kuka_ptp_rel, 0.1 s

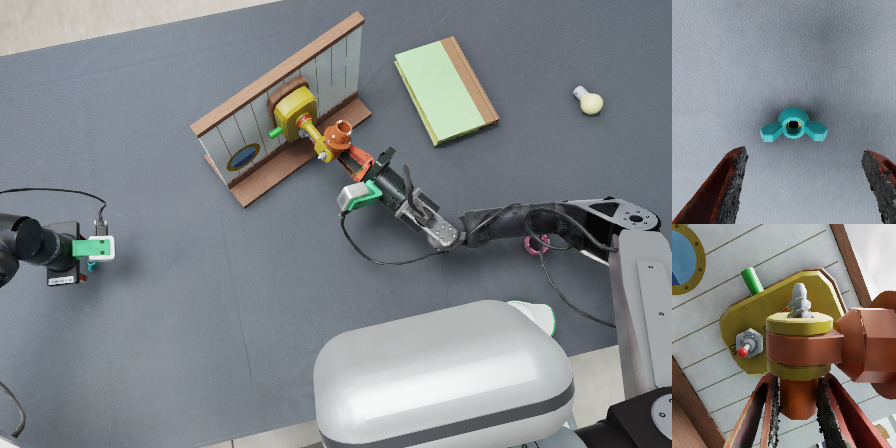R joints 3 148 -71 -145 -47 42, 520 -36 174, 81 58 9, 18 -39 91, 18. L joints -24 124 -102 9 70 73, 475 479 51, 4 1 -100, -99 14 -4, 60. Camera 164 69 1029, 26 -7 -96, -25 -97 0

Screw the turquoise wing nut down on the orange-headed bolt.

R: GRIP(0.0)
L: PTP_REL {A1 -0.04, A2 0.06, A3 -0.40, A4 -0.42, A5 -0.06, A6 -0.30}
L: GRIP(60.3)
